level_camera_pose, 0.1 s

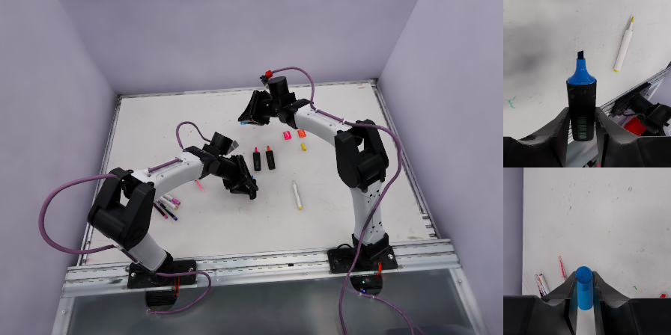R -44 748 612, -71 53 46, 67 72 20, 15. L -18 805 371, 60 79 11, 76 -61 22, 26. Camera 889, -2 87 48, 100 2 0
R489687403429553546567572520015 L496701343560579511576439522026

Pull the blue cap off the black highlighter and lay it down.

R495686409433556548571567521000 L493700348549585516583448520000
